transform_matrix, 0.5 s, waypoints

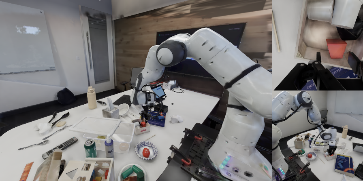R 557 -121 76, -2 -4 -100, 97 -24 -1, 53. Camera 78 553 654, 62 -71 -34, -75 -67 3
matrix: 0.244 0.970 -0.022 0.557 0.969 -0.245 -0.044 -0.121 -0.048 -0.011 -0.999 0.076; gripper: 0.053

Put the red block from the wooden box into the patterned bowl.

matrix: 0.252 0.968 0.002 0.564 0.967 -0.252 -0.044 -0.122 -0.042 0.013 -0.999 0.054
